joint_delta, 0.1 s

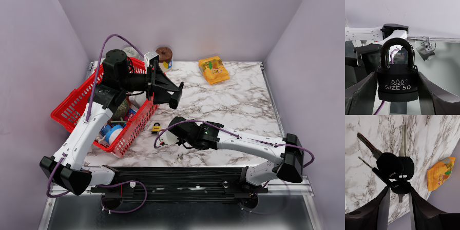R joints 67 84 68 -43 26 -50, 219 -31 176, 57 27 -77, 74 25 63, 25. L joints -24 75 84 -16 65 -84, 205 29 448, 0 -100 -7, 1 -7 100, 53. Camera -147 38 932, 49 -1 -87, 0 -100 1

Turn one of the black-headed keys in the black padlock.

R583461493588567464475 L500500500500500500459
